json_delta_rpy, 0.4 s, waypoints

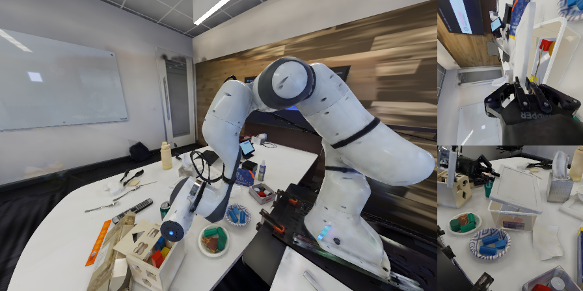R 537 197 184, 59 -73 -34, -21 27 -94, 21. Camera 81 547 649, 63 -70 -34, -74 -68 3

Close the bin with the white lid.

{"arm": {"position": {"x": 1.6, "y": 2.5, "z": -3.7}, "rotation": {"roll": 0.2, "pitch": 0.1, "yaw": -0.2}, "grip": 0.35}}
